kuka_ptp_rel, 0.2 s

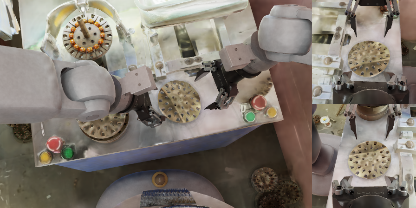R joints -110 -46 58 115 57 -8 -39, 340 -115 41, -10 40 -91, 97 24 0, 77. L joints 113 61 -66 -129 -103 17 -5, 322 -10 43, 12 -45 -89, -97 -24 -1, 77. Camera 126 13 836, 24 -1 -97, -6 -100 0

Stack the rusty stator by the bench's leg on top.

R: PTP_REL {A1 -0.84, A2 -0.30, A3 0.00, A4 -0.29, A5 -0.26, A6 0.15, A7 0.69}
R: GRIP(76.2)
L: PTP_REL {A1 0.95, A2 -0.38, A3 0.73, A4 0.36, A5 1.47, A6 -0.89, A7 0.20}
L: GRIP(75.8)
